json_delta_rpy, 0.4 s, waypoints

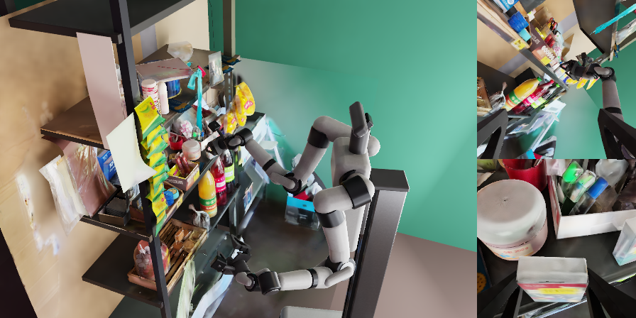R 613 -401 56, 68 -46 -57, -55 -83 1, 54. L 459 194 36, 53 -83 16, -55 -20 81, 81. Base. Camera 278 1336 1197, 10 -82 -56, -99 -12 0

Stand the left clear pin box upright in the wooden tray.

{"right": {"rotation": {"roll": -0.1, "pitch": 0.0, "yaw": 0.0}, "grip": 0.55}, "left": {"rotation": {"roll": 0.1, "pitch": -0.1, "yaw": 0.0}, "grip": 0.89}}
